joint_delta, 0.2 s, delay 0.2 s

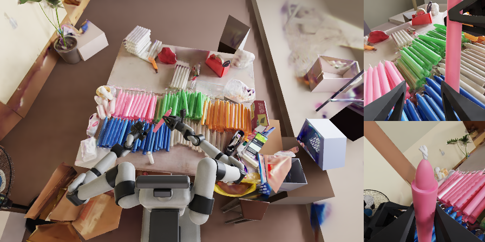R joints -15 43 -43 -111 73 -2 -19, 484 31 248, 54 84 8, 68 -38 -62, 22. L joints 16 70 -7 -137 34 4 -6, 448 140 205, 75 -60 -27, -65 -73 -18, 46. Camera -158 -49 1376, 48 -2 -88, 0 -100 2

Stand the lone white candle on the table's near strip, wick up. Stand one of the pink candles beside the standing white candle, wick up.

R532568466445389448491490 L424454432522547624554501
